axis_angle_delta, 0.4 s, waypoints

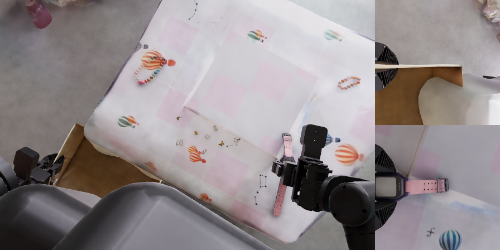R 312 -199 49, 20 6 -98, 30 -95 0, 42. L 29 407 -61, 57 0 -82, 0 -100 0, 3. Camera 150 25 981, 15 8 -99, 46 -89 0

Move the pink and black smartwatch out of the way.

right position: -0.1 0.1 -3.7; rotation: 0.85 0.52 0.08 0.2; gripper: 0.0
left position: 0.0 0.0 0.0; rotation: -0.28 0.00 -0.96 0.1; gripper: 0.0
